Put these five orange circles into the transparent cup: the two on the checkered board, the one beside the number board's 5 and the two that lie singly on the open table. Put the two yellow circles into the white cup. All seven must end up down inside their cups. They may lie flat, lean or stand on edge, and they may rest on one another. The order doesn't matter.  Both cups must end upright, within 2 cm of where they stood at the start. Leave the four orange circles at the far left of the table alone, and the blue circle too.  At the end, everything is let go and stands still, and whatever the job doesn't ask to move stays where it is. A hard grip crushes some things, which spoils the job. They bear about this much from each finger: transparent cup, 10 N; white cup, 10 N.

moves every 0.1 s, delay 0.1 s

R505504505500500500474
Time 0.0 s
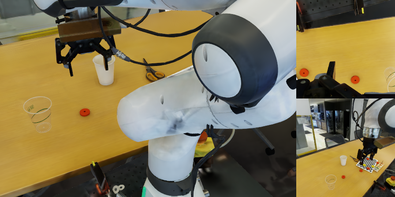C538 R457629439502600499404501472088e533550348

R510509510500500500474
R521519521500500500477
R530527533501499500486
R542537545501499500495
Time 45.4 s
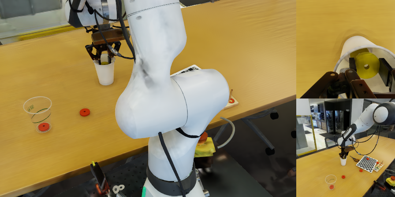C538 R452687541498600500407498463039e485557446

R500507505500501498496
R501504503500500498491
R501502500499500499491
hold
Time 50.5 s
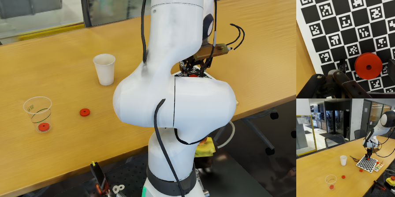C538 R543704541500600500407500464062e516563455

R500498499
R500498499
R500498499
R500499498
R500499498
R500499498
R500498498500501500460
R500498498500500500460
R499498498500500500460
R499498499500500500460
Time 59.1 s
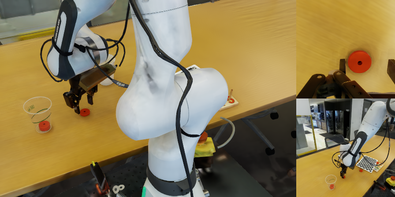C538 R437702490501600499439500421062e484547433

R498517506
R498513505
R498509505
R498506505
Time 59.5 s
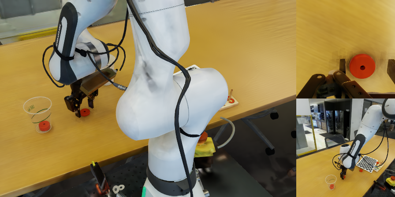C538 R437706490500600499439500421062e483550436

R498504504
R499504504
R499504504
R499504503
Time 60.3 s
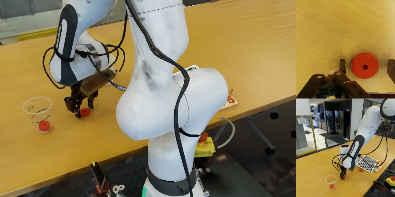C538 R437707492500600500439500421062e482551437

hold
hold
R501499500500500500460
R501499500500500500460
R501499499500500500460
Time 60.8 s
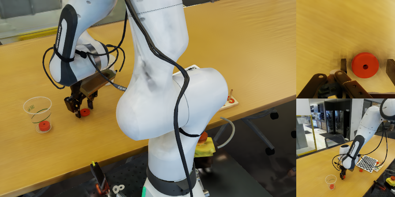C538 R437707492500600500439500421054e482551437

R500499499500500500460
R500499499500499500460
R500499499500499500463
R500491499500500500463
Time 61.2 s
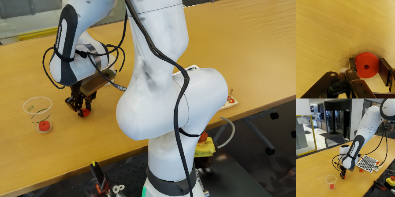C538 R437707492500600500439500421037e482551437

R500483499500500500463
R498465498
R496449494
R487433485
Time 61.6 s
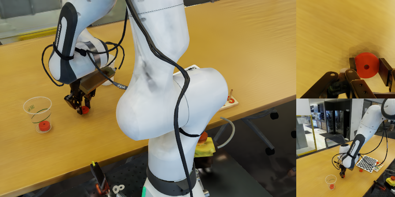C538 R436703493500600501440501420037e483549434

R479422477
R467422467
R459426460
R450441454497501500490
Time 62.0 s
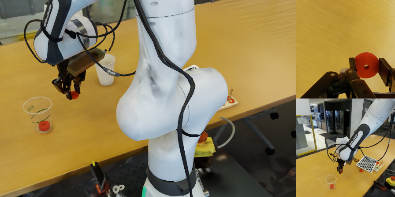C538 R428683490500600503440502420037e487541423

R445454452497501500490
R447477456496501500490
R452495462496501500490
R467513473496501500490
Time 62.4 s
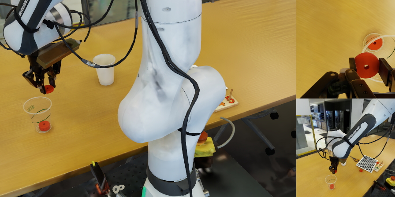C538 R411670478499600504441503420037e488538414

R478526483496501499490
R488531492496501499490
R492530499
R494528501
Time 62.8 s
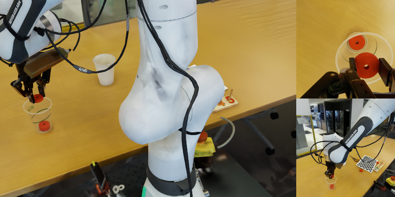C538 R404675471500600501440501420037e484540416

R495525502
R496524502
R497523502
R497522502
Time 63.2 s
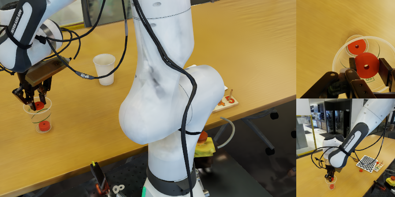C538 R404683471500600500440500420037e481543420

R497520502
R497514502
R496508501
R496504501
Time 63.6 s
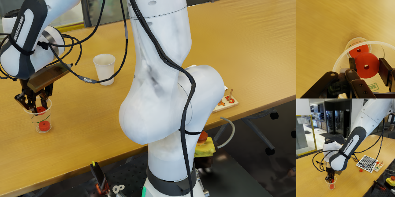C538 R404688471500600500440500420037e479545423

R496502501
R497502501500500500514
R497502501
R498502501
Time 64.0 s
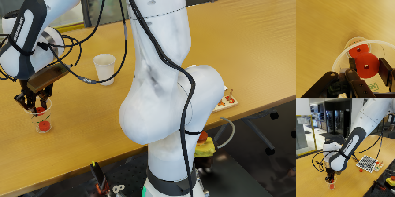C538 R404688472500600500440500420039e478545423

R499502501
R499501501500500500491
R500501500500500500490
R500500500500500500493
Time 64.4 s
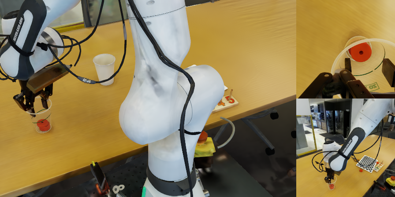C538 R403689472500600500440500420045e478545424

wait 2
R500491500
R500483500
R501466499
R503452497
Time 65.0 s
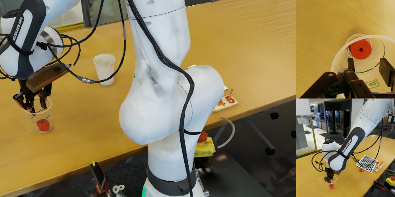C538 R402687473499600500440500420041e478545423

R513448497
R523450497498498499500
R545464503498493499500
R566479508497489499500
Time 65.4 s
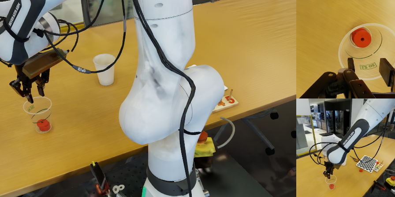C538 R403675475500600502440502420041e483541418

R585495512497482499500
R595504514497476500500
R597511514498469501521
R594515514498465502521
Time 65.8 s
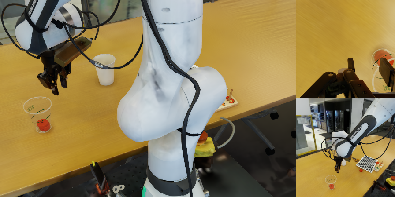C538 R425674482502600501455502411042e491537414

R590519513499463502518
R587521514499462502509
R584524514499462502500
R582527514499463502500
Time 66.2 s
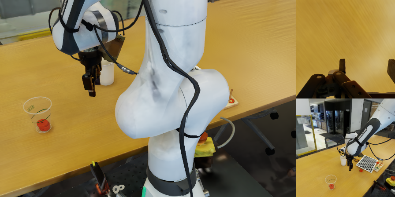C538 R453680490502600500491500400062e497536415

R580532515499468503500
R577536516499472503500
R568539515499479502500
R559540514499485502500
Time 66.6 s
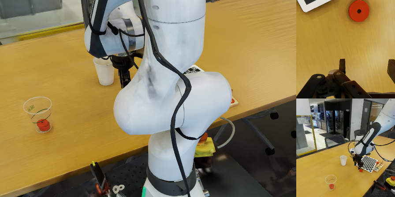C538 R478689496502600500522500403062e500538421

R541538509499491502500
R526536507500495502500
R512530505500497502500
R503525503
